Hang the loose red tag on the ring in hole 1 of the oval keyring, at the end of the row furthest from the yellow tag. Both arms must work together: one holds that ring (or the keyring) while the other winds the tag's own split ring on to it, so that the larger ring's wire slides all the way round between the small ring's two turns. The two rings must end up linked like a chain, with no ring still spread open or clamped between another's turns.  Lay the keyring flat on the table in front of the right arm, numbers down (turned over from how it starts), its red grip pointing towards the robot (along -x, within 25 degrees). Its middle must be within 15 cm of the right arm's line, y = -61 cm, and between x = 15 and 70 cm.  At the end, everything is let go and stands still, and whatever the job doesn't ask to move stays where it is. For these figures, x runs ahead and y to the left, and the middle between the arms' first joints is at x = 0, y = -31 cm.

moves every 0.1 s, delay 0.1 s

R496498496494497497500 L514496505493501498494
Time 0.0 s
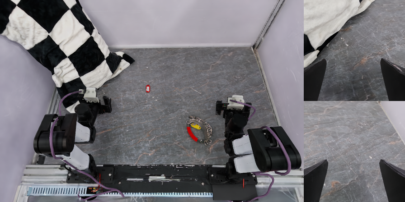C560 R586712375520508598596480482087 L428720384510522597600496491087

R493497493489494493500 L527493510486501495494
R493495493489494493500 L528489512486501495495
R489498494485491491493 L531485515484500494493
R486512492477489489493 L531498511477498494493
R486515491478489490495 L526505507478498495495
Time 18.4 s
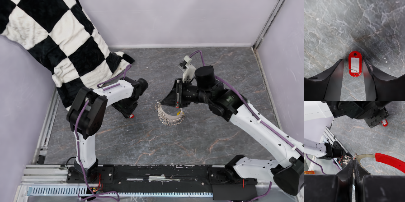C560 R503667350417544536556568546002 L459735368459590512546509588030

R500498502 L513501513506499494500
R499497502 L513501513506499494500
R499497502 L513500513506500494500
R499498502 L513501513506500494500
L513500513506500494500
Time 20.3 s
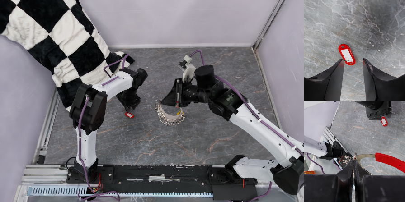C560 R503667350418544536557568546002 L463730372473596507577517562029

L504491498485530491495
L504491498485530491500
L504491498486530490500
L505491499487529489500
L504491499487529488500
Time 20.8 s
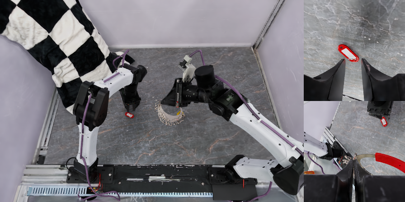C560 R503667350418544536557568546002 L464731372481598499593518532025

L505490499488529487500
L505490500489530486500
L505490500489530486500
L505490500490530485495
L505491501491530485495
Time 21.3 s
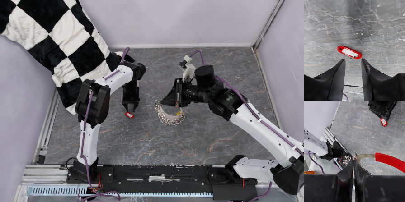C560 R503667350418544536557568546002 L465731372490599491600510500024

L505491499491529484495
L506490500492529483500
L506490501493529482500
L506490501493529482500
L506490501494529481500
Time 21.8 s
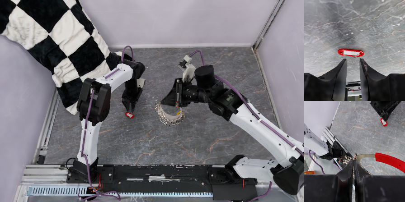C560 R503667350418544536557568546002 L465731372500599483595495468019

L507490501495529481500
L507490501495529480500
L508490501496528479500
L508490502497528478495
L508491501498528478495
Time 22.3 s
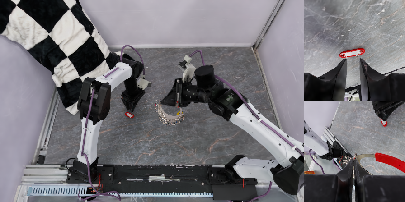C560 R503667350418544536557568546002 L466731372510597477578478442018

L508490501498521482500
L508491501498514486500
L507491501498508490500
L507491501498504492500
L506490502499503493500
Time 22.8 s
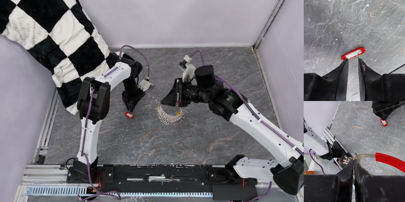C560 R503667350418544536557568546002 L466731372516595473563469428015

L507489502499502493500
L506490501499501494500
L504494499499501496500
L502497498
L501498499
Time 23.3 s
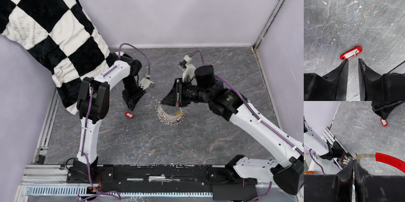C560 R503667350418544536557568546002 L468729372520594472560465427015

hold
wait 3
L497503496501501500500
L495505492
L494506490501502500500
L494505490502503500500
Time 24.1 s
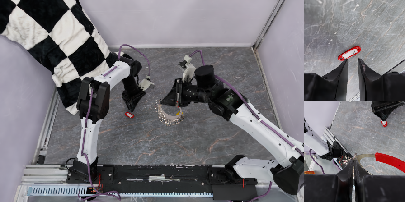C560 R503667350418544536557568546002 L467730370520593469559463428015

L495502494504503499500
L496500496505503498500
L497500497504503499500
L498502498504502499500
L498503497504502499500
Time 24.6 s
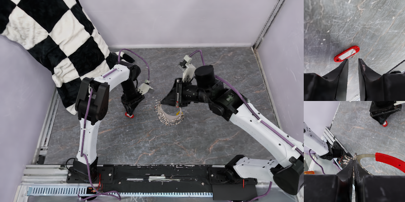C560 R503667350418544536557568546002 L466732367520593468557463427015

L498504496503501500500
L499501497504501500500
L500499500504501499500
L500498500504501499500
L499497500504501500500
